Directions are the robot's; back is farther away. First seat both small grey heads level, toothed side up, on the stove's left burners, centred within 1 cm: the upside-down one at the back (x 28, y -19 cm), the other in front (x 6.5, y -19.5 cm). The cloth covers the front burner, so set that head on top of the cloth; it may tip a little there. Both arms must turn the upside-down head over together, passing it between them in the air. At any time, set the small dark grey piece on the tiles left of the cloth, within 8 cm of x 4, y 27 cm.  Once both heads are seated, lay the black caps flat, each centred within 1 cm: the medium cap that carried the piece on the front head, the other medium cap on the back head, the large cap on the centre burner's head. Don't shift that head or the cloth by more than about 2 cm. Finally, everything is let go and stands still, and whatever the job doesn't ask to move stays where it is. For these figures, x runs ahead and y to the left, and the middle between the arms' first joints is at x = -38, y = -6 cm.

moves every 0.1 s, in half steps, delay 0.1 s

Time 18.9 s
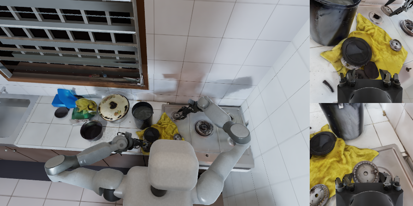C556 R543820429450586512525501597074e614722340 L480819370550579535584466457068e366744304

R504516528499498488490 L497508486507506518500
R510520530499498486490 L487514489509504524500
R510522528499498486490 L495512482507504522500
R501516514500498492490 L497506488505502512500
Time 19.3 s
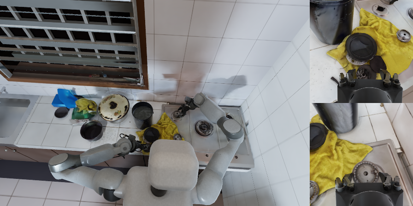C556 R544823435458590511523499597074e607721346 L478822368538584538587482453067e368747308

R505516512 L500504492505502510500e505494520
R507516514 L494506494505502512500e505492524
R509516514 L498506492503504510500
R505514510 L496506494503502510500
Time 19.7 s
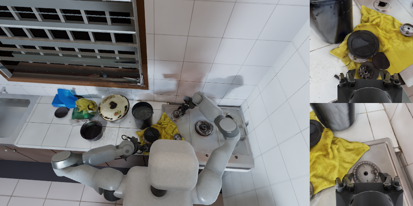C556 R545826438460591511523498597074e603722348 L477823366530586540587492452067e370748312

R505514510 L496506494503502510500
R507514510 L500504492502502508500
R506514508 L498504494502502508500e505490520
R504512506 L498504494502502506500e505486520
